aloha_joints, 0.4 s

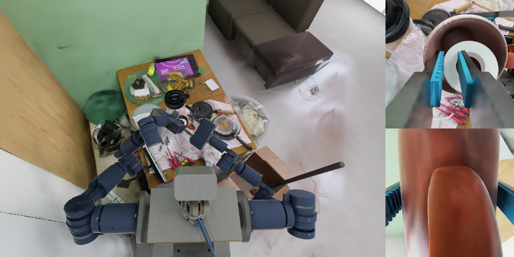R joints 121 -96 37 88 1 -23 -19, 505 26 319, 64 77 -1, -60 49 -64, 74. L joints -141 -107 141 -106 -19 110 -31, 488 62 367, 50 -41 -76, -64 -77 -1, 13. Camera -85 18 1288, 49 -3 -87, -2 -100 2
[-2.466, -1.873, 2.461, -1.854, -0.328, 1.916, -0.542, 0.14, 2.120, -1.675, 0.641, 1.536, 0.018, -0.395, -0.329, 0.81]

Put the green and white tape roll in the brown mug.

[-2.437, -1.869, 2.479, -1.798, -0.302, 1.843, -0.522, 0.00, 2.124, -1.669, 0.639, 1.535, 0.013, -0.394, -0.336, 0.36]
